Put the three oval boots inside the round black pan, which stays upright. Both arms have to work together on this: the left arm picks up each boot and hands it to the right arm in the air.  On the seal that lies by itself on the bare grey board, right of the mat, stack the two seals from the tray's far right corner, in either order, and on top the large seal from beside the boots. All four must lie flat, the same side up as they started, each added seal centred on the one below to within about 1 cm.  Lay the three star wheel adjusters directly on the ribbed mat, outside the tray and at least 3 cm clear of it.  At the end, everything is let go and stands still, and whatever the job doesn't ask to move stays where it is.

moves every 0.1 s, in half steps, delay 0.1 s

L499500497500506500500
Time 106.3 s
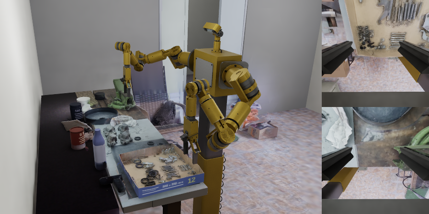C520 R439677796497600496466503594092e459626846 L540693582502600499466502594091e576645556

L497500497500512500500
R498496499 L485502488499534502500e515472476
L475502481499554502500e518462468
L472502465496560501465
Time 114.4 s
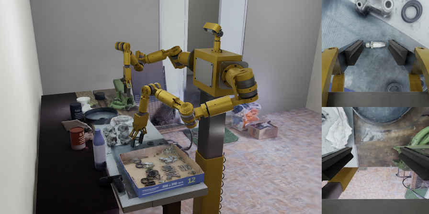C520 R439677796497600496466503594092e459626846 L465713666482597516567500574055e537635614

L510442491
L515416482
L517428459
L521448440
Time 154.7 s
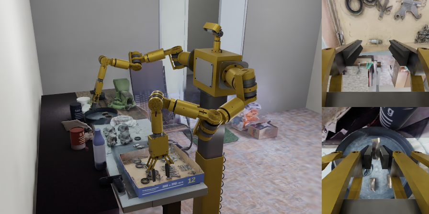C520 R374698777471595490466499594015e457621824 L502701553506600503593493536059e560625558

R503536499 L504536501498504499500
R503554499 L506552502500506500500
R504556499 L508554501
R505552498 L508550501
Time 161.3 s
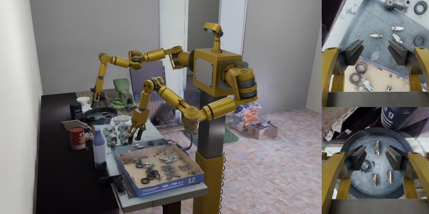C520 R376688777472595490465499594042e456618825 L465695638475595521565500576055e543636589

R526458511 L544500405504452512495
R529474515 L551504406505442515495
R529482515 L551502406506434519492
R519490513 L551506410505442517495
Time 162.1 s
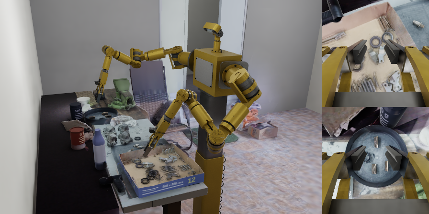C520 R383680779471595490466500594042e456617831 L482696603450586501501500600037e569654569

L495520490499500497492
L495514496500500500492e500512511
L498506499500500500493e502514511
L502504505501500498495
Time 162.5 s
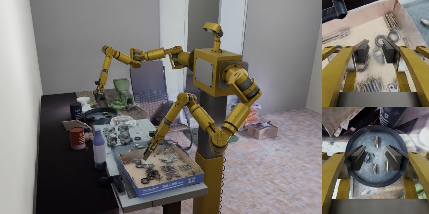C520 R383680779471595490466500594042e456617831 L481698602449586501501500600026e572655568

hold
hold
hold
L496506499
L492512499
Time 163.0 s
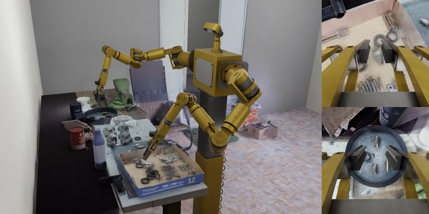C520 R383680779471595490466500594042e456617831 L481699602450587501501500600024e572656569

L481532500
L473546499
L477552500
L478550501
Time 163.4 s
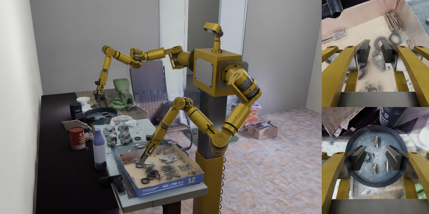C520 R383680779471595490466500594042e456617831 L475706601449586501501500600024e573658570

L485538501
L489526500
L493514502
L499506502
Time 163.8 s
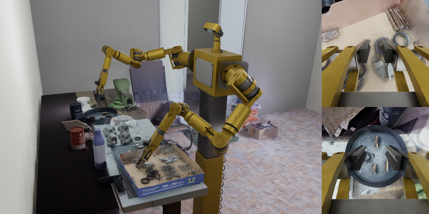C520 R383680779471595490466500594042e456617831 L473712601450587501501500600024e573659571

L500502500500500500495
L500500500500500500495
L500500500500500500492
L500500500500500500492
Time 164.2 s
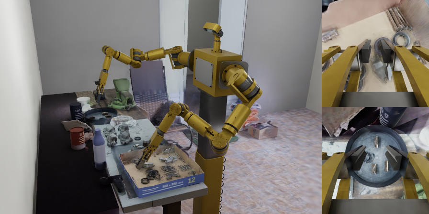C520 R383680779471595490466500594042e456617831 L472712602450587501501500600018e573660571

L500502500500500500492
L500500500500500500494
L500500500500500500495
L500500500500500500495
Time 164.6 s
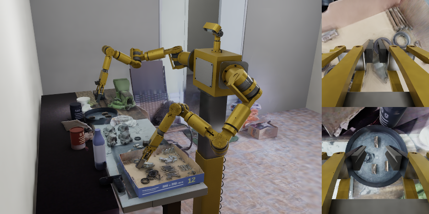C520 R383680779471595490466500594042e456617831 L472712602450587501501500600008e573660571

L500500500500500500495
L500500500500500500495
L504488499500500500495
L508474501500500500506
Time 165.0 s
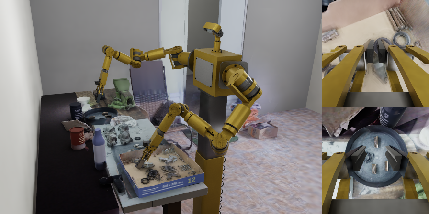C520 R383680779471595490466500594042e456617831 L473712602450587501501500600007e572659571

L515440501
L522410499
L515420499
L508442503
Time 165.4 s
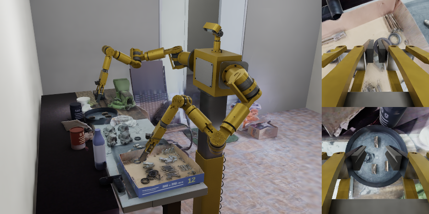C520 R383680779471595490466500594042e456617831 L477698602450587501501500600008e569656571

L501472528
L494490553
L492498595
L491498626500504500500
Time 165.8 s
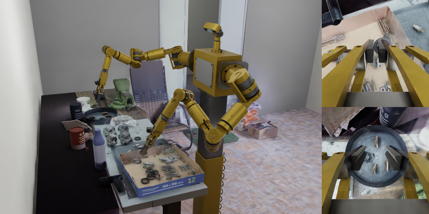C520 R383680779471595490466500594042e456617831 L477695612450587500499500600008e562654577

L491498645501508503500
L489496649501510503500
L491498650500510500500
L491496650500508500500
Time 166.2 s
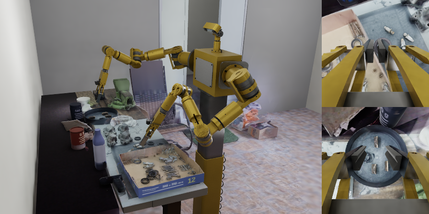C520 R383680779471595490466500594042e456617831 L475695642450586503505500600008e552654595

L492498652500508500500
L493498650502508501500
L494512623502506501500
L496526594
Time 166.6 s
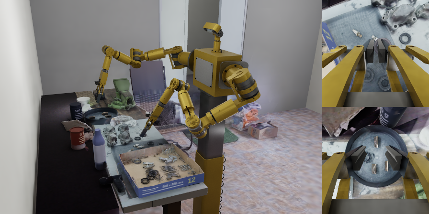C520 R383680779471595490466500594042e456617831 L473696670450586505509500600008e546652614

L501538556
L503542522
L502532505
L503518499e498498489
